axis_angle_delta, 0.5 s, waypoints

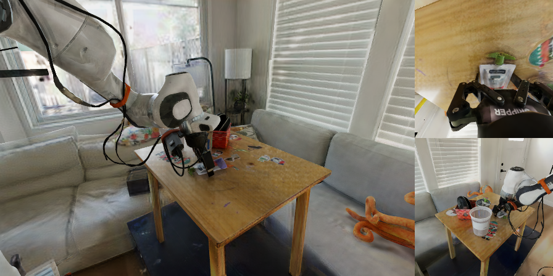R 571 30 4, 22 -8 -97, 39 92 1, 88. Camera 133 -437 385, 64 67 -38, 72 -70 -3

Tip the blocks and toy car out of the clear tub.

position: -0.4 -0.1 0.6; rotation: -0.83 -0.46 0.31 1.3
